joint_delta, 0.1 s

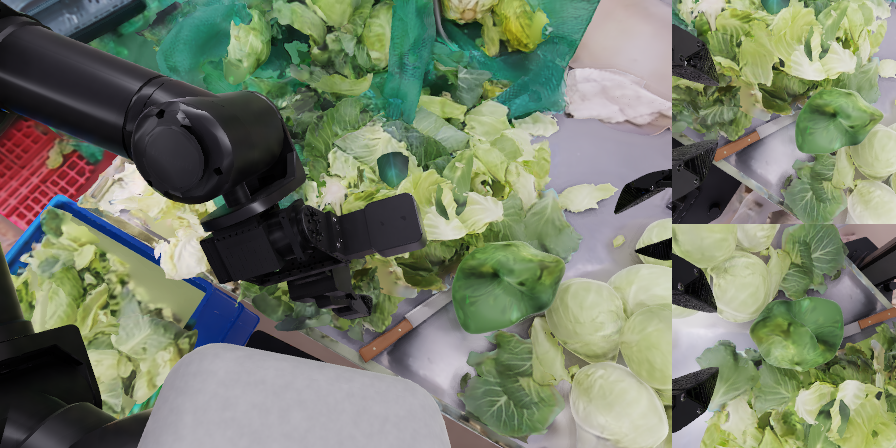R joints 66 -138 -58 -56 -36 -33 92, 517 -297 229, -18 19 -97, 76 65 -1, 55. L joints 66 134 86 -134 155 49 55, 290 19 234, 24 -35 -91, -83 -56 -1, 54. Camera 162 -2 813, 30 14 -94, 43 -90 0

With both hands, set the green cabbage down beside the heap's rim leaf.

done
